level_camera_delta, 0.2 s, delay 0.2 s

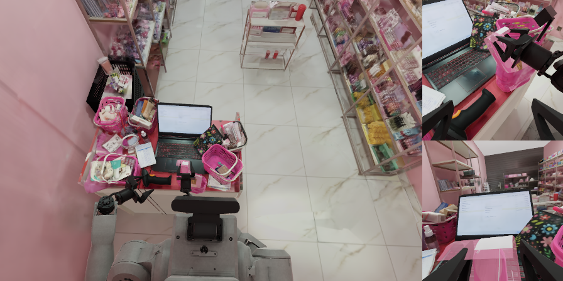R -116 1127 462, -5 -16 99, 99 11 6, 54. L -303 1079 327, 68 43 59, 65 0 -76, 89. Camera 1318, 2 88 48, 100 -2 0

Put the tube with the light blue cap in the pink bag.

R501476491491487499501 L500500500500500500500
